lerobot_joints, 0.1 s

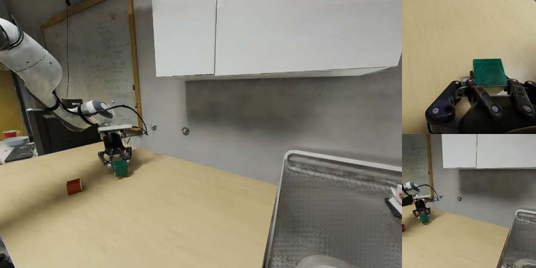R joints 24 38 -8 -96 -31 102 -39, 565 30 42, -25 -66 -71, -94 35 1, 50. Camera 197 -596 365, 84 48 -24, 50 -87 2
{"j1.pos": 23.7, "j2.pos": 38.2, "j3.pos": -7.6, "j4.pos": -96.1, "j5.pos": -30.8, "j6.pos": 101.7, "j7.pos": -38.8, "grip.pos": 57}

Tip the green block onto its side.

{"j1.pos": 25.4, "j2.pos": 44.0, "j3.pos": -8.5, "j4.pos": -89.3, "j5.pos": -31.8, "j6.pos": 96.1, "j7.pos": -37.6, "grip.pos": 11}
